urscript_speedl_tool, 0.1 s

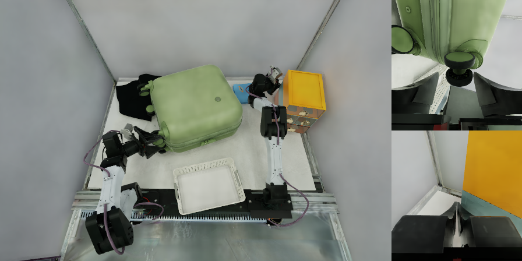R 456 856 780, 92 1 38, 38 -4 -92, 0. L -192 776 384, 74 28 62, 20 -96 20, 79. Camera 956, -3 87 49, 100 3 0

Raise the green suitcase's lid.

speedl(in_tool([0.000, 0.030, -0.016, -0.11, 0.00, 0.02]), a=5) # right
rq_move(255) # right
speedl(in_tool([0.004, 0.000, -0.003, 0.00, 0.00, 0.00]), a=5) # left
rq_move(12) # left
